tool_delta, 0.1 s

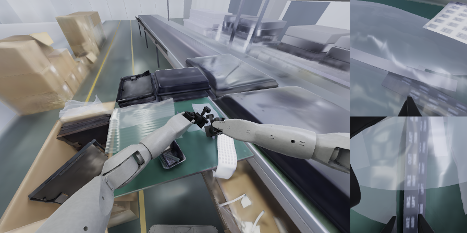R 244 643 475, 12 89 45, 98 -18 10, 19. L 223 637 568, 70 59 39, 50 -2 -87, 0. Base. Camera 659, 0 72 70, 100 0 0

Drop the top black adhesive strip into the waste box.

R498504502499499500488 L495496500503497500500 B500500500
